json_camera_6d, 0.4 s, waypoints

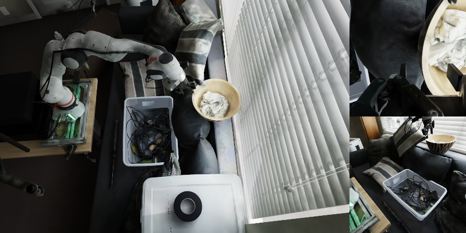R 80 -146 1366, 37 40 84, 93 -17 -33, 60. Camera 1707, 0 -45 -89
{"arm": {"position": [0.080, -0.146, 1.366], "rotation": [-0.011, -0.902, 0.431, 0.929, -0.168, -0.329], "gripper": 0.060}}

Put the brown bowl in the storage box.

{"arm": {"position": [0.090, -0.143, 1.378], "rotation": [-0.007, -0.894, 0.447, 0.936, -0.163, -0.312], "gripper": 0.060}}
